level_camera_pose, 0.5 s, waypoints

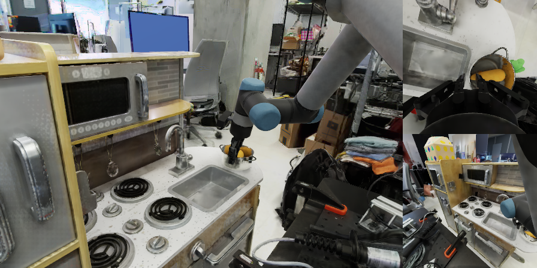R 136 414 848, -11 98 19, 39 -13 91, 28. Camera 473, 1 36 93, 100 -4 0
R534604462489598519539487591028

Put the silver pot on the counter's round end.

R535592459490598519538486591070
